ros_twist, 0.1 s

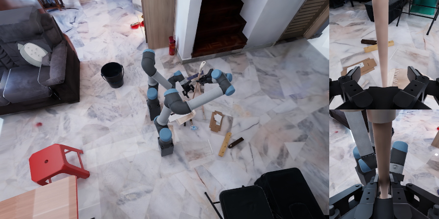R 416 68 790, -55 60 -58, 73 69 2, 16. L 404 102 508, 37 -73 -58, -91 -42 -4, 85. Camera -175 -786 1945, 15 48 -86, 96 -29 0

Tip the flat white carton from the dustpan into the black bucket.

right_twist: {linear: {x: 0.000, y: 0.000, z: 0.000}, angular: {x: 0.00, y: 0.00, z: 0.00}}
right_gripper: {position: 0.000}
left_twist: {linear: {x: 0.017, y: -0.031, z: -0.024}, angular: {x: 0.00, y: 0.00, z: 0.00}}
left_gripper: {position: 0.081}
